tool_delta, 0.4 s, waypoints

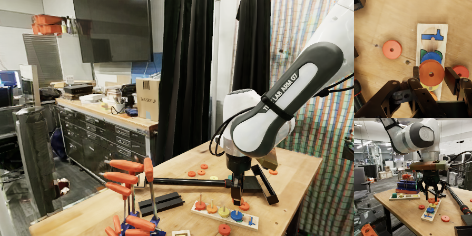R 192 415 546, 9 100 2, -38 6 -92, 36. Camera 497, 0 26 96, 100 1 0

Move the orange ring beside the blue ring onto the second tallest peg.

R432505496504490504464
